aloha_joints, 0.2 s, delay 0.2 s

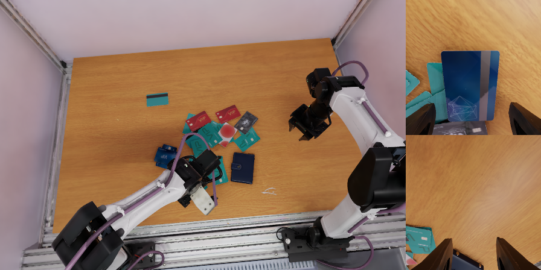R joints -2 108 86 -74 -8 52, 328 -292 93, -11 14 -98, -81 -58 1, 37. L joints -51 99 61 -52 0 87, 185 73 40, 1 -1 -100, -66 75 -1, 67. Camera 68 32 864, 34 -1 -94, -9 -100 -2
[-0.898, 1.721, 1.071, -0.899, -0.007, 1.514, 0.71, -0.035, 1.886, 1.497, -1.284, -0.138, 0.911, 0.40]

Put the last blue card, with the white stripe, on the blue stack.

[-0.906, 1.728, 1.005, -0.799, -0.010, 1.522, 0.72, -0.035, 1.886, 1.497, -1.284, -0.138, 0.911, 0.40]
